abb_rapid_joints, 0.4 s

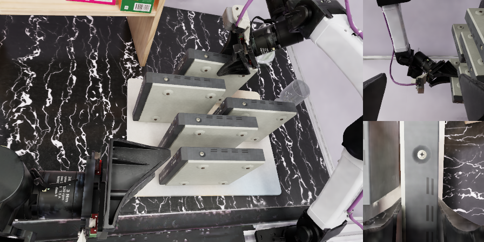R joints 11 118 110 -66 -44 -70, 416 -124 180, 6 72 -69, 100 -5 4, 33. L joints -16 27 27 2 80 88, 118 107 315, -9 -100 0, 0 0 -100, 86. Camera 5 202 697, 42 -33 -85, -14 -94 29
T_ROB_R: MoveAbsJ [11.0,118.0,110.0,-66.3,-44.2,-70.1], vmax, fine, tool0;
T_ROB_R: g_MoveTo 32.5;
T_ROB_L: MoveAbsJ [-15.6,26.7,26.8,1.7,80.0,87.8], vmax, fine, tool0;
T_ROB_L: g_MoveTo 86.2;

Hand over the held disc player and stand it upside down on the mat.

T_ROB_R: MoveAbsJ [11.5,119.9,107.4,-67.9,-40.6,-68.3], vmax, fine, tool0;
T_ROB_R: g_MoveTo 45.0;
T_ROB_L: g_MoveTo 87.2;
